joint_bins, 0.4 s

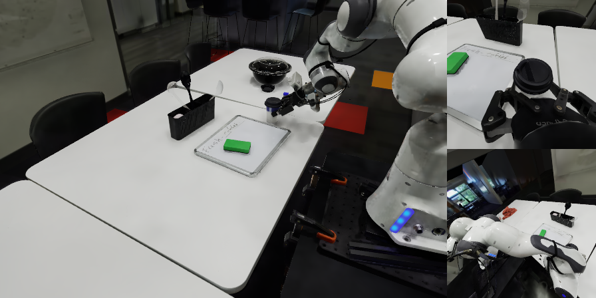R joints -61 68 -1 -77 81 127 42, 481 -558 52, 80 17 -57, 20 -98 -1, 87. Camera 182 573 663, 36 -73 -59, -90 -44 -1

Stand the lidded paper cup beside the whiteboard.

129 128 127 128 129 127 128 255
